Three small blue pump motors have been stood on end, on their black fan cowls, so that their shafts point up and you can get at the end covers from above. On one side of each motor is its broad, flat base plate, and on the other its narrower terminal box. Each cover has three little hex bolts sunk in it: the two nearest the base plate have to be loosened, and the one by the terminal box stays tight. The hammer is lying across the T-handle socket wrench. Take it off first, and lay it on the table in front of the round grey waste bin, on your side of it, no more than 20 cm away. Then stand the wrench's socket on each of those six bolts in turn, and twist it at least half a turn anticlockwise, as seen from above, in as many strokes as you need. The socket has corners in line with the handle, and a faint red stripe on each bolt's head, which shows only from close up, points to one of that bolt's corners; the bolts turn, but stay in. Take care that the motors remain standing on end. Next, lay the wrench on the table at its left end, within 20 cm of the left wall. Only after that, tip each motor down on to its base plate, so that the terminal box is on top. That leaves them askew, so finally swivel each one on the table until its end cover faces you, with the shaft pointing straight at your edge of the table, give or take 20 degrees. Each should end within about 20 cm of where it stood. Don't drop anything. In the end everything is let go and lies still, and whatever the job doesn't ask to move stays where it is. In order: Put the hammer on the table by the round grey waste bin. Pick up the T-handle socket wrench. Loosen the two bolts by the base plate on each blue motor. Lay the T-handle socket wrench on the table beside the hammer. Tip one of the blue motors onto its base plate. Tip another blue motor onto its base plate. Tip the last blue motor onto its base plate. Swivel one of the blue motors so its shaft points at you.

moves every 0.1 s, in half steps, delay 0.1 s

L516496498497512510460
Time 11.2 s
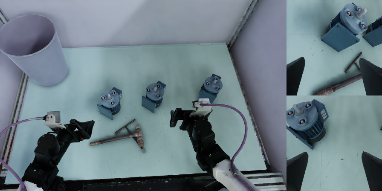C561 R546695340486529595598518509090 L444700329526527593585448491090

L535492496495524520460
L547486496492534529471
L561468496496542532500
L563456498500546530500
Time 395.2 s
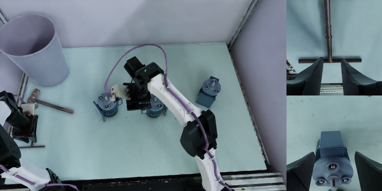C561 R502705352472596501481494598067 L382723317501600498600499506030

R509560495485500488500 L528400502
R509548495487500490500 L537418497
R508536497489502491500 L537432495494498497500
R508530497491502493500 L531444496494496499500
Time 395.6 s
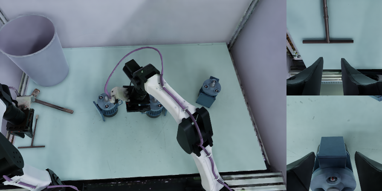C561 R502710352475597497481498598067 L385711317500600499600500504030

R508526497491502493500 L524450499496496499500
R508520497493500493500 L520454503
R508520497493500493500 L516458504
R508520499493500493500 L514462504
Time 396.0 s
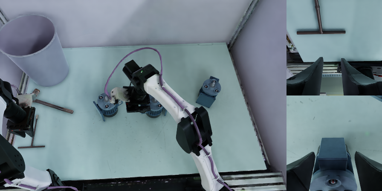C561 R502711352476597496480499598067 L388706317501600497600499505030

R506518499495502495500 L513464506
R506512499 L513466506
R506504499 L511466508
R506498501 L509470509
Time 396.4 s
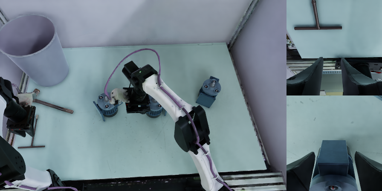C561 R502713352478597494481502598067 L390703316502600497600499505030

R504500501500500498495 L505474509
R504500501500500498495 L503480508
R504500501500500500490 L503482508
R504500503500500500490 L503482510
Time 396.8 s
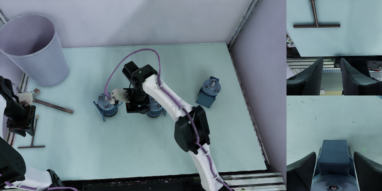C561 R503713351478597493481502598062 L391702316502600497600498505030

R502500502502500500490 L501482510
R502498502502500500490 L501484510
R500500500500500500490 L499492504
R500500500500500500490
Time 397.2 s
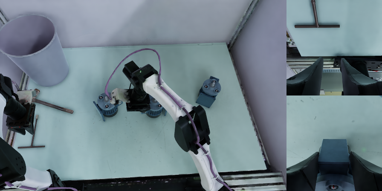C561 R503713352478597493481502598047 L391700318501600498600499506030

R500500500500500500490
R500500500500500500490
R500500500502500500495
R500500500500500500495
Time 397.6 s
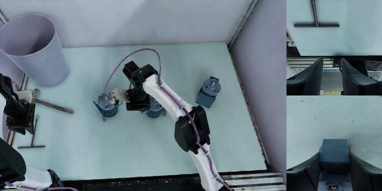C561 R503713352478597493481502598044 L391700317501600498600499506030

R500500500500500500495
R500500500500500500505
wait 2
R498498516504516501500
R496498532508534501500
R497498540506546503500
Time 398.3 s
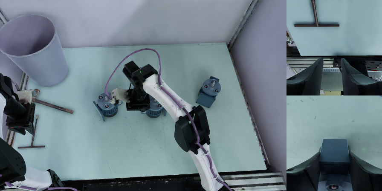C561 R503713352478597494484502599044 L391700317501600498600499506030

R496498544506554503500
R498498546506556503500
R498498544506558503500
R500498542504558503500
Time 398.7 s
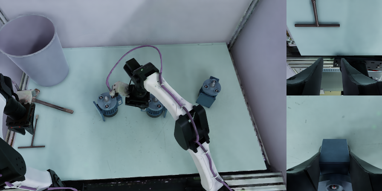C561 R504713356478597501508501600044 L391700317501600498600500506030

R500498542503560504500
R503498541503560504500
R503498539503558504500
R503498537503558504500
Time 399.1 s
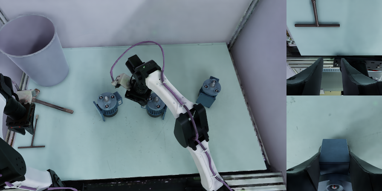C561 R506713361479598507534500594044 L391700317501600498600500506030

R501498536503558504500
R503498537503558504500
R505498537504558503500
R509498536504558503500
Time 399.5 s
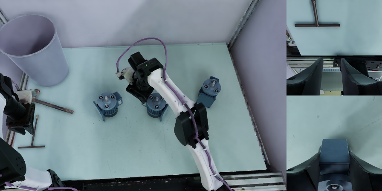C561 R507713364481597512556500583044 L391700317501600498600500506030

R512498534504558503500
R516498530504558503500
R518498531504558503500
R519498527504558503500
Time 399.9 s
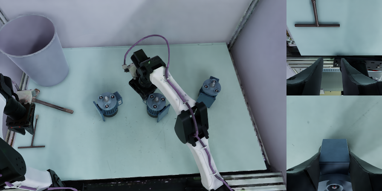C561 R510713367485597517575500566044 L391700317501600498600500506030

R519498525504558503500
R521494521504558503500
R524490517506558503500
R524484515506560503500
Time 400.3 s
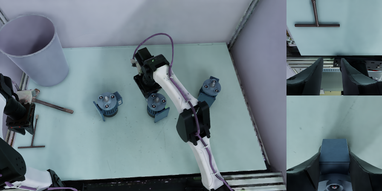C561 R514713369490598520589500545044 L391700317501600498600500506030

R526480514507560505500
R529480512508560503500
R531480510506560503500
R531480508506558503500
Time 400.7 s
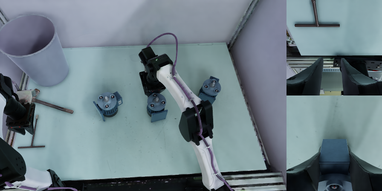C561 R518713370495597523598500520044 L391700317501600498600500506030

R531480506506558503500
R532480502506558503500
R532480500506558503500
R531480498504558503500
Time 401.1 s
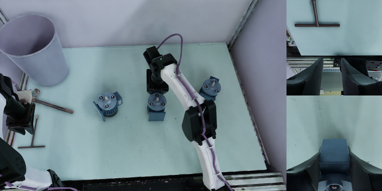C561 R522713371501597523600500495044 L391700317501600498600500506030

R527480495504554503500
R521480495504544501500
R515486492502536500500
R511490489500530500500
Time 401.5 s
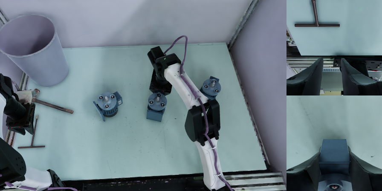C561 R526713371506597523596500474044 L391700317501600498600500506030

R510494487498528500500
R512500487496528499500
R510500487496522499500
R508500487496516499500
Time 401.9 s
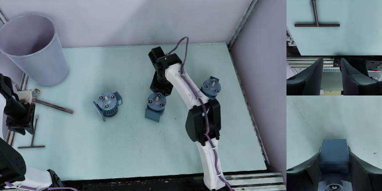C561 R527713370508597522593500463044 L391700317501600498600500506030

R506500487496510499500
R504500486496508499500
R504500486496506499500
R504500486496506499500
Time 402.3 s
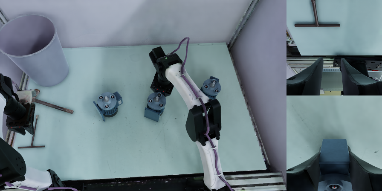C561 R527713370509597522592500460044 L391700317501600498600500506030

R504500488
R501500490
R501500492
R499500494
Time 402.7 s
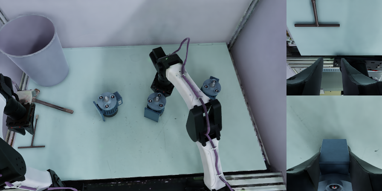C561 R527713370509597521591500458044 L391700317501600498600499506030

R499500494
R499500494
R499500494
R499500494
R499500496
R501500496
R501500496
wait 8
R490478497512498498500
R480456497525498497500
R474436501537498497500
R464416515551498497500
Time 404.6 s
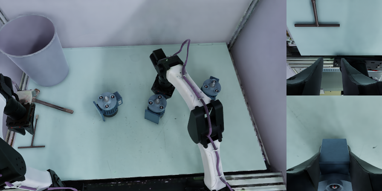C561 R528713364512597519591497459044 L391700317501600498600500506030

R460406531559500498500
R464400544567504499500
R471402549567508499500
R475404549566510501500
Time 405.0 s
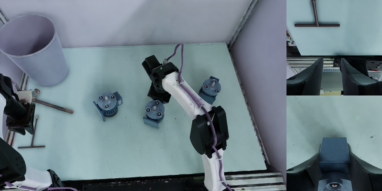C561 R524708359516594531593496463044 L391700317501600498600500506030

R471398539575510498500
R466390528583512495500
R462386515590512494500
R459388509590514492500
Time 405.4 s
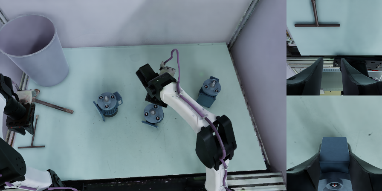C561 R522702353523585548593496463044 L391700317501600498600500506030

R459396505592516494500
R463400503592518494500
R464406497592518494500
R463412491591518496500
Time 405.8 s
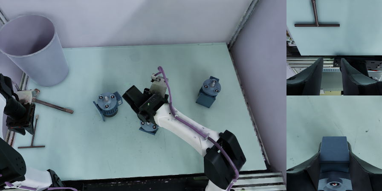C561 R518698344530566569593495464044 L391700317501600498600500506030

R468436486584516489500
R470458480577514484500
R478462497562512492500
R480472501551510495500
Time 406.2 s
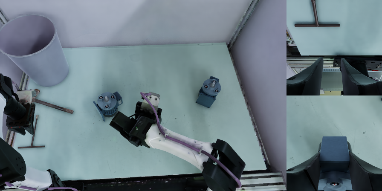C561 R513696336535544582593493464044 L391700317501600498600500506030

R478482499545508496500
R469490494536506499508
R463498489532506500500
R459504487524504505500
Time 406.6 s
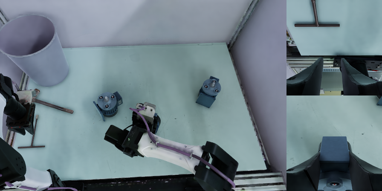C561 R512696332538533586592494462044 L391700317501600498600500506030

R460510485515504508500
R460516481511502511500
R460522479509502511500
R460526479508502513500
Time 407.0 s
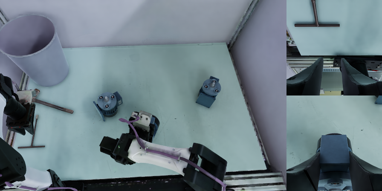C561 R510698326538531587592493462045 L391700317501600498600500506030

R462524481509504511500
R462518483509502511500
R458518480509502511500
R460518485507500511500
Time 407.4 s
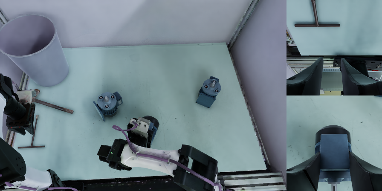C561 R509701322540531586591493460045 L391700317501600498600500506030

R461518491507498511500
R466516498504500513500
R467516502504500513500
R467516502503500510531
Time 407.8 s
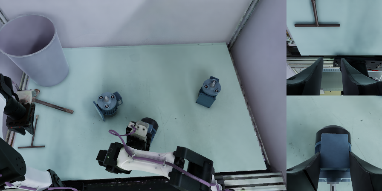C561 R508701321540530587592494460045 L391700317501600498600500506030

R467516502503498510531
R471512504505498511524
R477498507507498511500
R485490510507500509500
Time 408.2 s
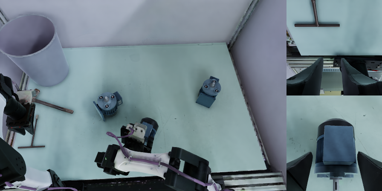C561 R505705320539531587592495461075 L391700317501600498600500506030

R489490509505500507500
R495494507
R507470505505500509500
R515442506508502519500
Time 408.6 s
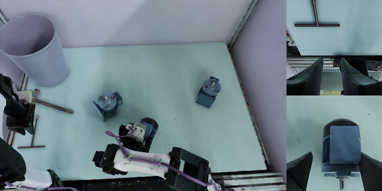C561 R503704321538532587592499460075 L391700317501600498600500506030

R522418505510502530500
R528394502511504538500
R528416502509504527500
R526454503504504513500
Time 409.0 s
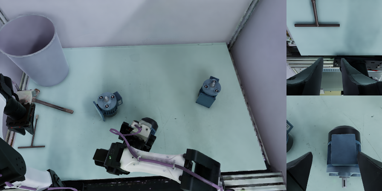C561 R504691320532534588590517461075 L391700317501600498600500506030

R524490503
R522504503
R522504503
R522504503499502494500
R520504503499502494500
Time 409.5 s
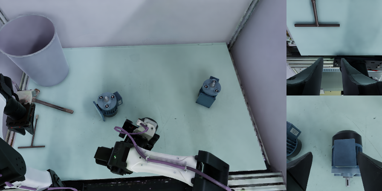C561 R504690321532534588590519460075 L391700317501600498600500506030

R516502500
R508496499
R506494499
R504492499
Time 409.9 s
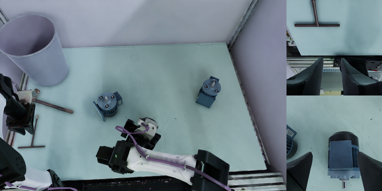C561 R506691321534534588590517459075 L391700317501600498600500506030

R504492499
R502492500
R500494500
hold
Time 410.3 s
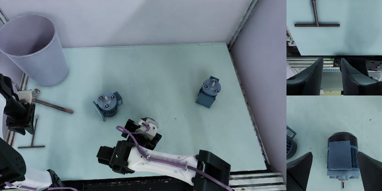C561 R506690321534534588590517459075 L391700317501600498600500506030

hold
hold
R518496514492502499495 L519486521502508500538
R535494529484504500495 L537472541504516503538
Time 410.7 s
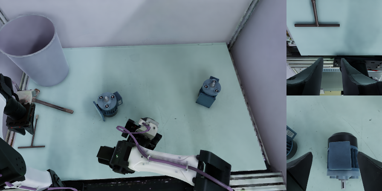C561 R507690321534534588590516459075 L391700317501600498600500506040

R551492543477506503493 L553460559506524503528
R532496532481504508500 L538464549506516503500
R526502530477502507500 L538468545504512501500
R522510531473500507500 L545474540500512500500
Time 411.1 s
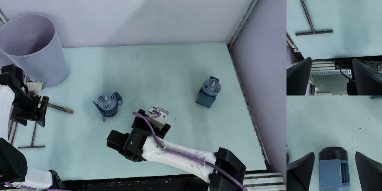C561 R517686327539539583587513453068 L399695325499600503600502493067

R535514541467504506500 L558466550500518500500
R526512534475504507500 L547474542502514500500
R526506534475502509500 L548472537502512500500
R521502537472498510500 L552472531500512500500
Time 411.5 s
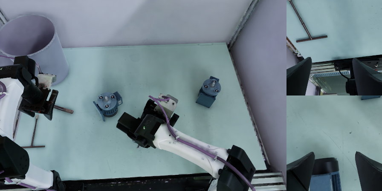C561 R526687333545549575585504447068 L407690331499600506598502482067

R532496549470502514500 L567464539502516500500
R544486562470506516500 L579464545504520499500
R536480565471504518500 L580466537502520498500
R532480565469500518500 L578468532502518498500
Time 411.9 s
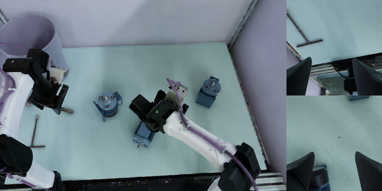C561 R537686340549560564581497441068 L418684337500600509595503470067

R510492544476496515500 L554480521500510498500
R514504544474494511500 L555488523500512498500
R518516545471494508500 L559492528500514498500
R531514558468496510500 L573490540502518498500
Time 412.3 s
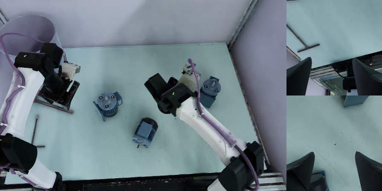C561 R544683346548568556580494440068 L427681340501599510592504461067

R543512570474498513500 L587498548504524497500
R543514568476494515500 L585506547504522497500
R538516565480488516500 L578512549504522497500
R535520571484484516500 L580520555507522495500
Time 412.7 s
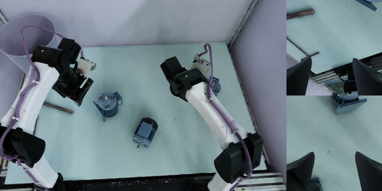C561 R556683355548576545577488437068 L439681345503599512586504449067

R537524575489482519500 L583524561509524493500
R535526583495482520500 L586530568511526493500
R512518574502484518500 L565522557511520493500
R509516582506482519500 L567524557511522493500
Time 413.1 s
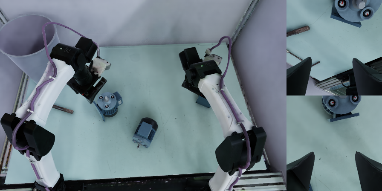C561 R568687360544581538579485440068 L450685351505599513579504439067

R513516588509480521500 L572524554511522491500
R527518600509480523500 L587528562513526492500
R523514588512486520500 L574526552511522491500
R522514592512484520500 L572534548509520493500
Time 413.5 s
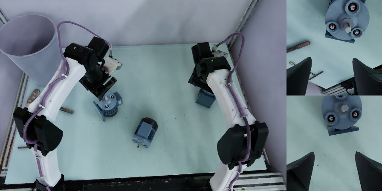C561 R575689367538585537582488444068 L459688356508599515572505431067

R518514591512480520500 L569536545509520493500
R529514605513478522500 L578540551509522493500
R544526609511482522500 L586556550507524493500
R543532600509482521500 L583562545503522494500
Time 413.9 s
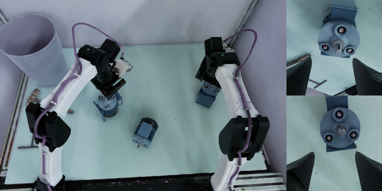C561 R583692374531587538585492448068 L468694359509598515565505424067

R530530593510482519500 L569560539503518494500
R508522578512482518500 L554542535503514494500
R499518568512484516500 L537522529505510495500
R496518562510486513500 L527506526507506493500
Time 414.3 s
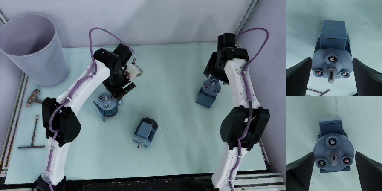C561 R589697381525589537587496451068 L474702362510599512560504420067

R500518563510488513500 L521500521507504493500
R501522557509490511500 L520502517505502495500
R500524546507492511500 L518502516505502495500
R499520542507492511500 L518502516505502495500
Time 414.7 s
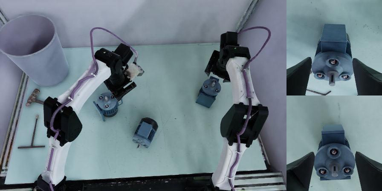C561 R592699384523590538589497454068 L475701363510599513559504420067

R496516544507492511500 L516504514505502495500
R498516546509492511500 L513508510
R498516544507494511500 L507508505
R493516537507494511500 L504506503
